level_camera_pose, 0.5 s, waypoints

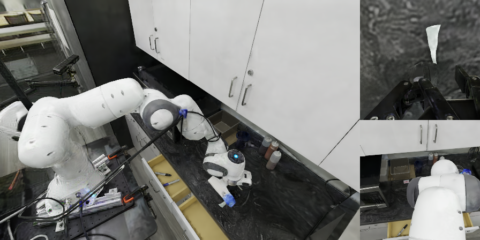R 252 951 454, 8 100 1, -53 3 85, 40. Camera 1036, -1 67 74, 100 1 0
R563738364508600501447503585040

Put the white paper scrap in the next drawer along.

R565753364508600501444504582040
